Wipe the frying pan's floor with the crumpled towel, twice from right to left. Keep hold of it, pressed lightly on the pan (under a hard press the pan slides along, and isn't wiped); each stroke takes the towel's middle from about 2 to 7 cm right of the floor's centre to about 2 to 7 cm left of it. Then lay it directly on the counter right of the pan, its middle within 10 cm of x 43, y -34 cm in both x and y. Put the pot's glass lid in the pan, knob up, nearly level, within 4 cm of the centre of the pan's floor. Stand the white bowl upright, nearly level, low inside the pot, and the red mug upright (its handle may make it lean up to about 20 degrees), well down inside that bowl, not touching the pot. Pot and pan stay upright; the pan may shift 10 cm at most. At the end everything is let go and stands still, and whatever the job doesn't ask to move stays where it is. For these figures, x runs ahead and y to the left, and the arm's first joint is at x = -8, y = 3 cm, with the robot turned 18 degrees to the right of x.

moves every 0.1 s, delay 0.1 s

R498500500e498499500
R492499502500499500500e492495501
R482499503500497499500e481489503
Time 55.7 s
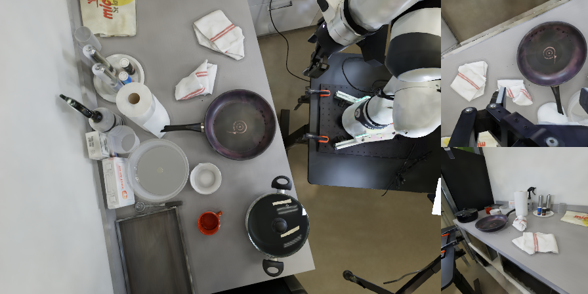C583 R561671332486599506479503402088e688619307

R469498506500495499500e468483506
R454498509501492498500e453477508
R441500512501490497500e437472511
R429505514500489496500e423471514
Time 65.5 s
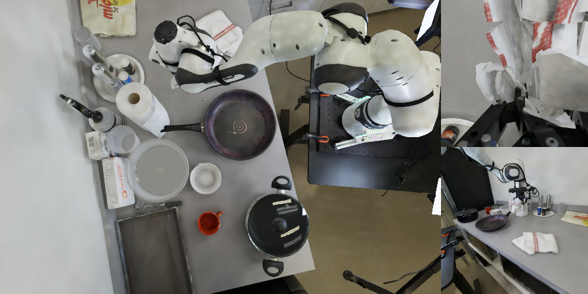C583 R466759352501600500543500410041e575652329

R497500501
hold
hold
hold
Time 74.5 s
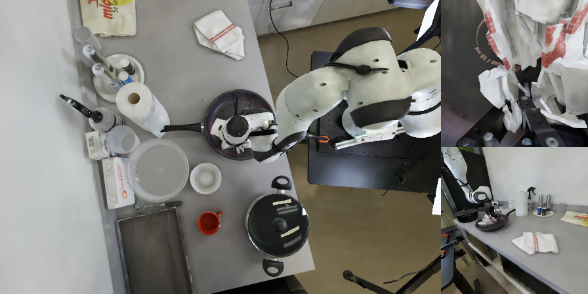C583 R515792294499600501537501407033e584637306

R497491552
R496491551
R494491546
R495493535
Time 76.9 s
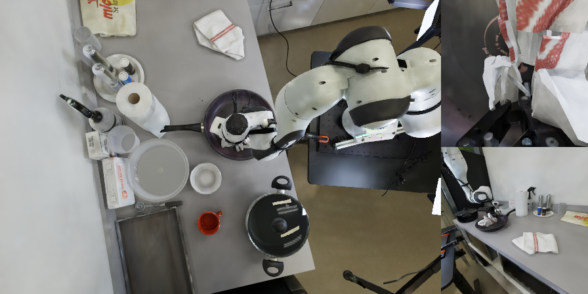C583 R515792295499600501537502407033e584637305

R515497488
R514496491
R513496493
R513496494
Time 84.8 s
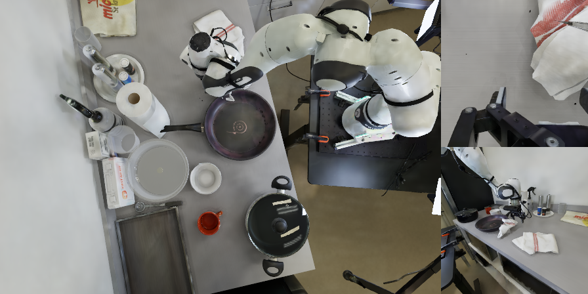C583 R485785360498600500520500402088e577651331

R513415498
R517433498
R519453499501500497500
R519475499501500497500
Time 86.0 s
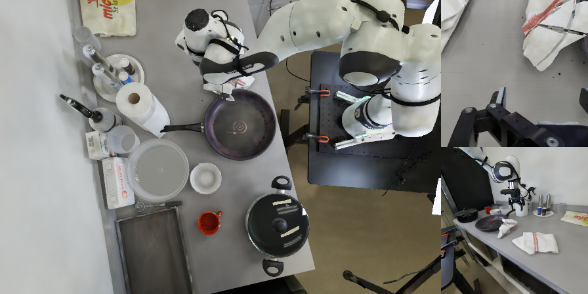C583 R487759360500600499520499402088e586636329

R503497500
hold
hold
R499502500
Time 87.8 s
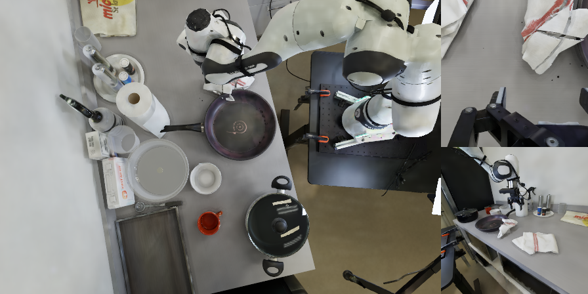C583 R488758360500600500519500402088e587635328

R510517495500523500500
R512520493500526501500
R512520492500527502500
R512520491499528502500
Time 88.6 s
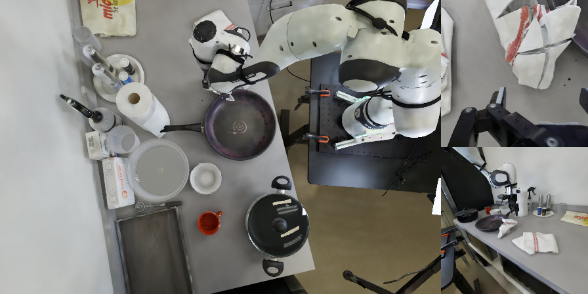C583 R494768358502600501472502404088e585637326

R505541495499507503500
R504544496499504502500
R501540497499503502500
R499535496499502502500
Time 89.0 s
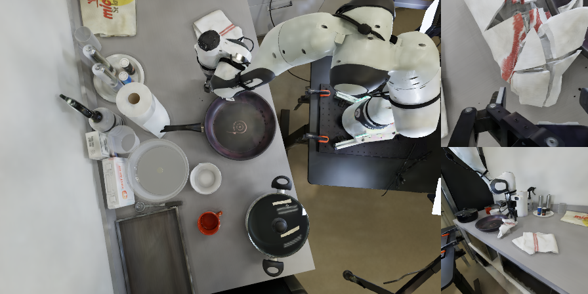C583 R496779357502600501466502406088e582641325

R496529496498502502500
R494523495498502503500
R492517496498502503500
R492514496498502503500
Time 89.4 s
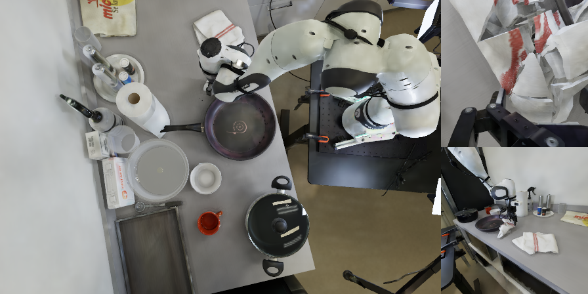C583 R497788357503600502466503406088e578646326

R493512496498502503500
R493512496497502503500
R494513496497502502500
R494513496497501502500
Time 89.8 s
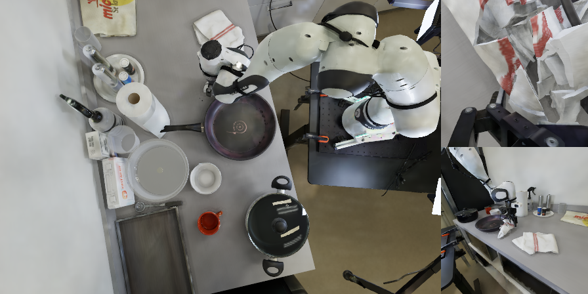C583 R497791357502600502465503406088e577648326

R494513497497501502500
R493510497497501503500
R493507497497501503500
R493504497497501503500
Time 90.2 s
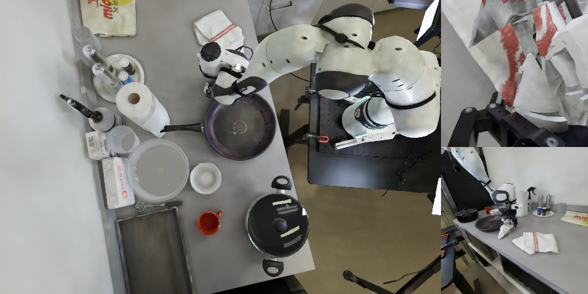C583 R497794357503600502466503406088e576650326

R494502497497501503500
R494502497497501503460
R494502497497501503460
R496502498498501502460
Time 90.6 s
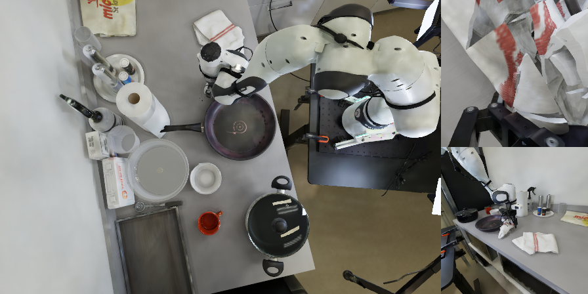C583 R496794357502600502465502406081e576650326

R498502499499500501460
R499501499499500501460
R500501498499499500460
R502501499500499500460
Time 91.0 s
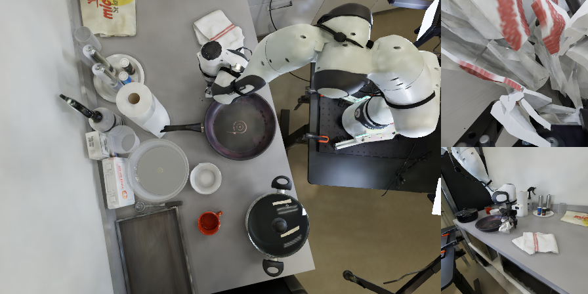C583 R495794356500600500464500407046e576651327

R501501499500500500460
R501501498500500500460
R502501498500500499460
R502501498500500499460
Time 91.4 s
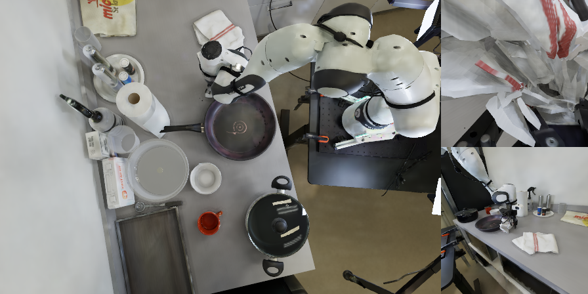C583 R495794357500600500465500406043e576651327

R502501498
R502501498
R502501498
R502501498
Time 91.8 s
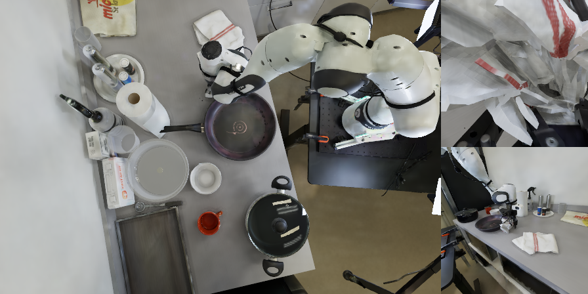C583 R495794357500600500465500406043e576651327

R502501498
R502501498
R502501498
R502501498
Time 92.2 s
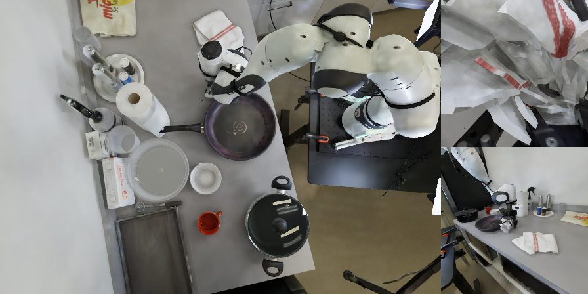C583 R495794357500600500465500406043e576651327

R502501498
R502501498
R502501498
R502501498
R502501498
R502501498
R502501498
R492496501500495499490
R482491504500489499490
R468489507500482499490
R458488512500477499490
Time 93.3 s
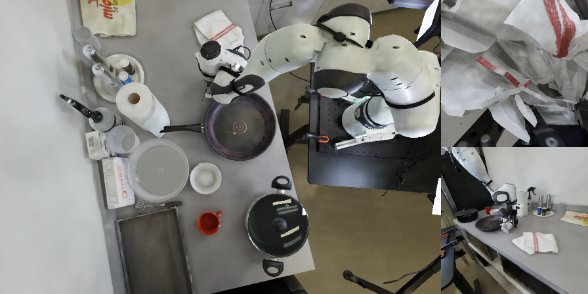C583 R493794356499600499470499405043e575652327

R455493515501476499490
R456500518502477499490
R468505517502483498490
R478506514502488498490
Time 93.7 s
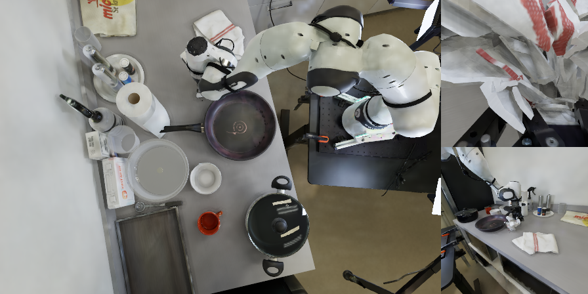C583 R481791357499600498491498400043e573657330

R487504512503493498490
R493501511503495498490
R497499510503497498540
R499497509503498498540
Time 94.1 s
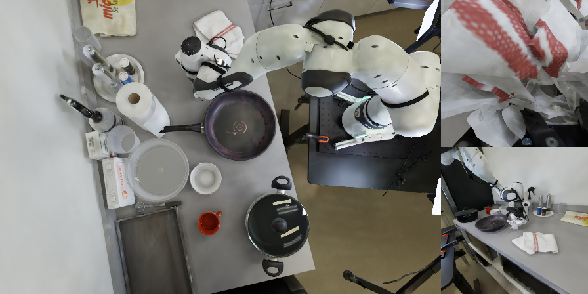C583 R477793358498600498497498400043e572662331

R500497509502498498540
R500496509502498498538
R500496508502499498529
R500497506501499499519
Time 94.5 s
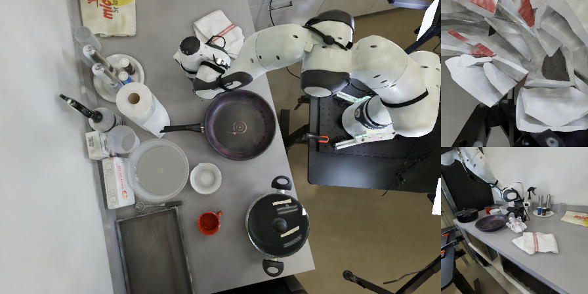C583 R477793359499600499499499400074e571662331

R500499502501500499510
hold
hold
hold
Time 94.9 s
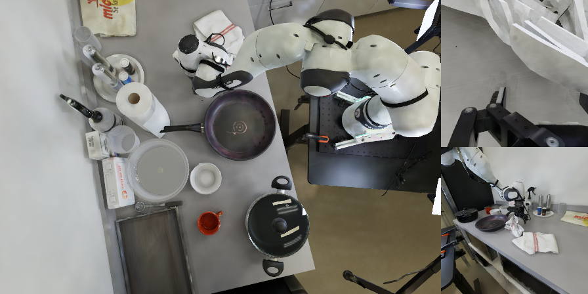C583 R477793361500600500500500400088e572663332

hold
hold
hold
hold
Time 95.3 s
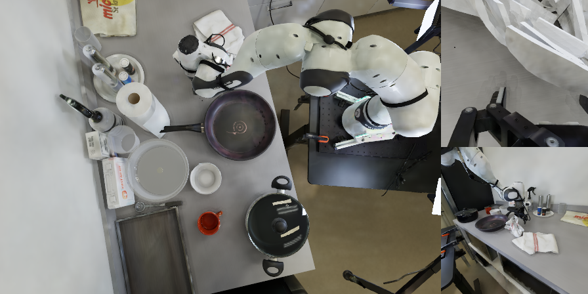C583 R477793360500600500500500400088e571663332

R500480500
R500461500
R501440499
R504424499
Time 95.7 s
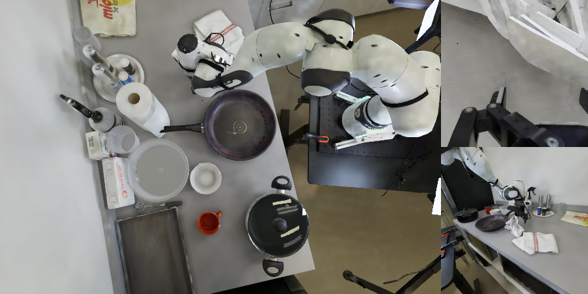C583 R476789361500600500499500400088e572661332

R507417498
R512416498
R515436498
R517456498
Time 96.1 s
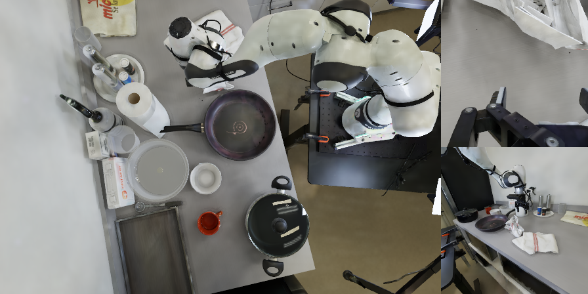C583 R473766361499600500499500400088e577651331

R517478498
R516493498
R514499498
R513500498
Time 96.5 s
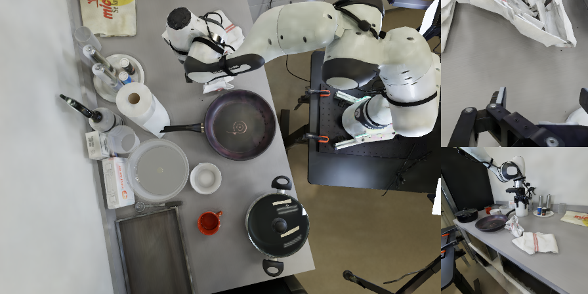C583 R474758361500600499499499400088e580645330

R511498499
R510497499
R508496499
R506496499
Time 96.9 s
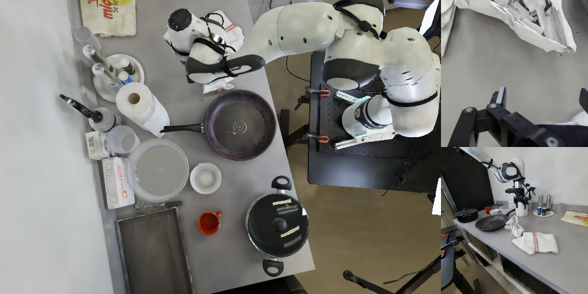C583 R476759361501600500499500400088e580645330

R503497499
hold
hold
R498502500
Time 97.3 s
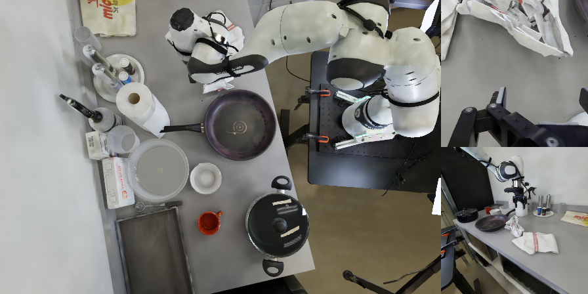C583 R478757360501600500499500400088e581643329

R497502500
R497502500
R497501500
R498501500
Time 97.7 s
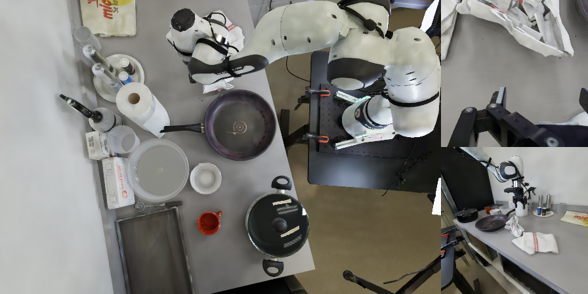C583 R478758360501600500499500400088e581642328

R498501500
R498501500
R498501500
R498501500
R498501500
R498501500
R498501500
R498501500
R498501500
R497501491e499501498
R495499466499499500500e500497489
R494495427498498500500e503490477
R498492382498498500500e508482463
R510487341498497500500e516473450
R517487377e517474461
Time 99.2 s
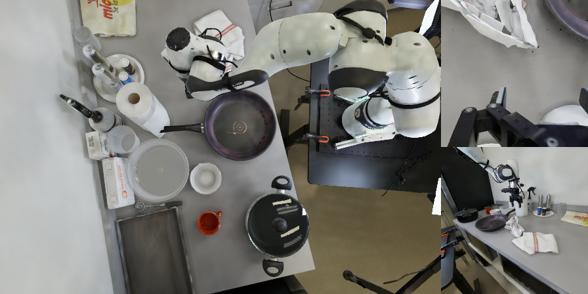C583 R474758338500600498502498400088e581642322

R536483365500497499500e526467458
R557480355501497499500e536462457
R552483394e532467470
R573481373502496499500e540464465
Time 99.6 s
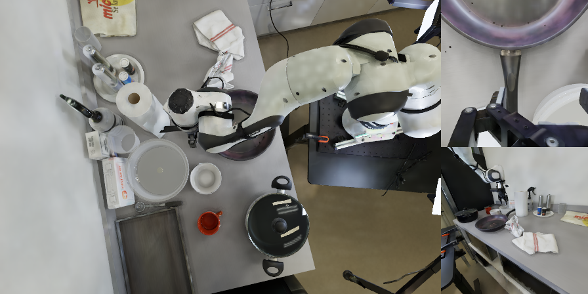C583 R480755292501600495507495400088e585636308

R595479363503495499500e549462464
R579483401503496500500e541468476
R599482394504495501500e549466475
R614482400504494502500e555466479
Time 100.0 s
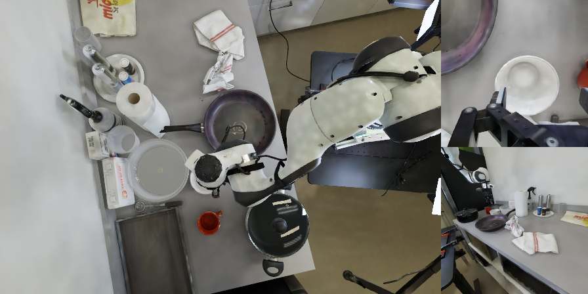C583 R501751249503600495512495401088e594629295

R590486433504496502500e544472488
R603486435504495502500e549472490
R605486446504495503500e549473495
R608488452504495504500e550475497
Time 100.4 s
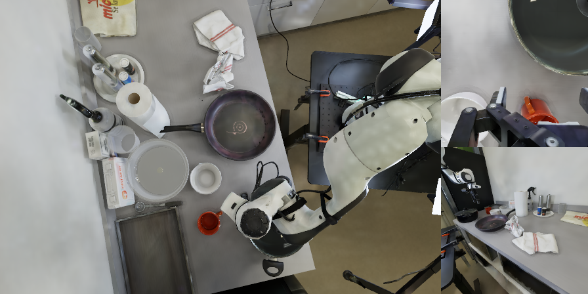C583 R530749220504600497518496402088e606623288

R598489464503495504500e546477501
R571490483503497504500e536481505
R538491502502499504500e524486509
R513493512502500503500
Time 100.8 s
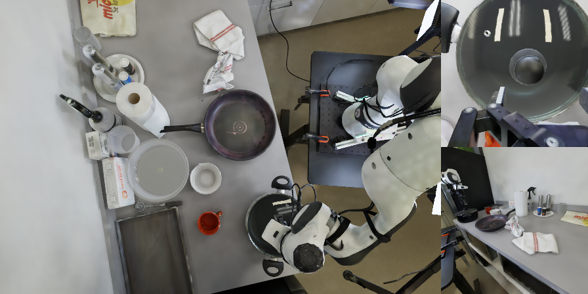C583 R558747204503600499524498403088e616619285

R501494515502501503500
R499495514502500503500
R500495512502500503500
R501495512
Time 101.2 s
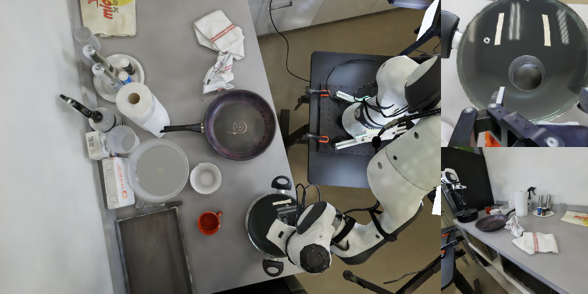C583 R560747204502600499524499403088e617618286

R502495510
R502496507
R502497503
hold
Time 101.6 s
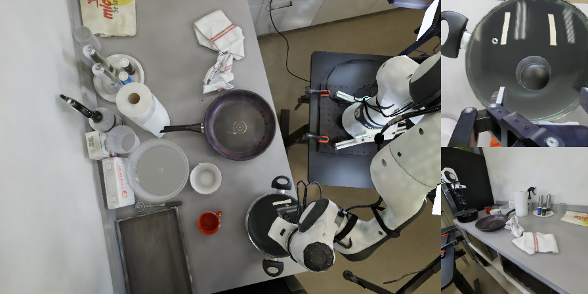C583 R560746207500600501524501403088e619617287

hold
R500502498
R499502498
R499502498
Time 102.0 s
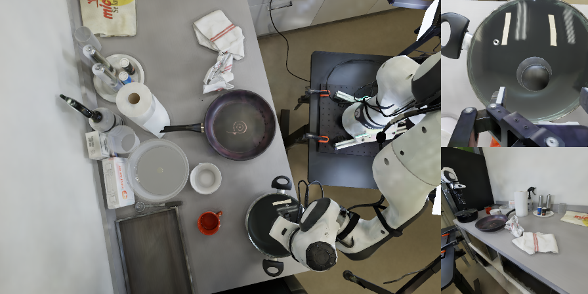C583 R560745208500600501524501403088e619616288

R499502498
R499502498
R499502498
R499502498
R499502498
R499502498
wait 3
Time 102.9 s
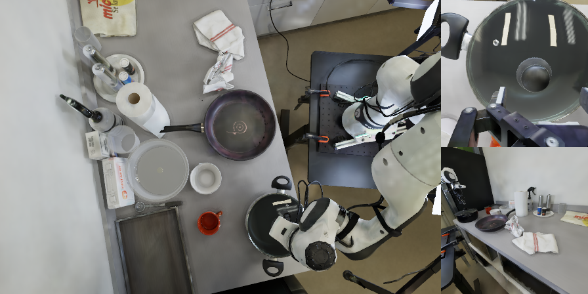C583 R560746207500600501524501403088e619616288

R499499499
R499499499
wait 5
R499510501500500499495
R498520501500500499495
R497533502500500500486
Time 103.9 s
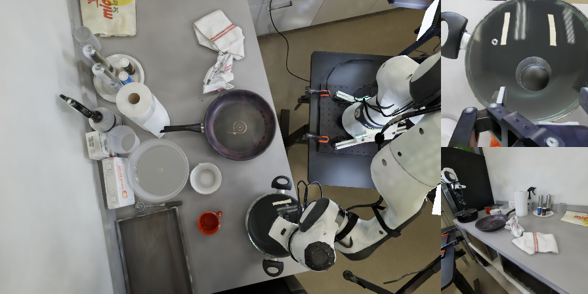C583 R560747207500600501524501403085e618617287

R495544501499500500490
R496541502499500500492
R496531503
R497520503
